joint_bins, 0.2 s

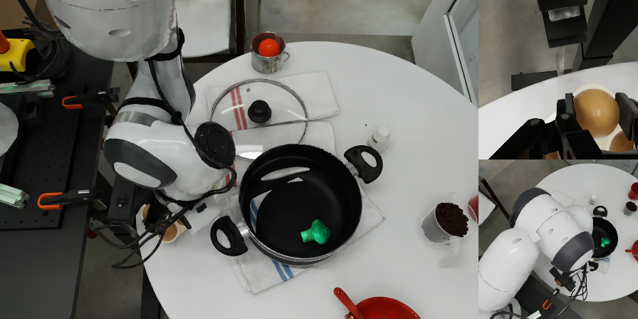R joints -7 50 -6 -138 4 158 -11, 260 -90 51, -50 5 -86, 9 100 1, 39. Camera 451 -351 765, 0 46 -89, 100 -6 -2

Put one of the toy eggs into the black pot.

133 100 122 115 126 115 128 0
